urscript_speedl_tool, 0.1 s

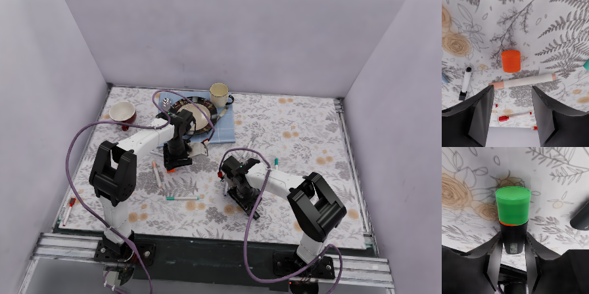R 122 929 304, 3 100 -4, 75 0 66, 25. L -182 879 470, -1 100 -2, 15 -1 -99, 46. Camera 943, 1 85 53, 100 -1 0

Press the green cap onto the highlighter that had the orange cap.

speedl(in_tool([0.000, 0.000, 0.000, 0.00, 0.00, 0.00]), a=5) # right
rq_move(255) # right
speedl(in_tool([0.002, -0.003, 0.000, 0.00, 0.00, 0.00]), a=5) # left
rq_move(123) # left
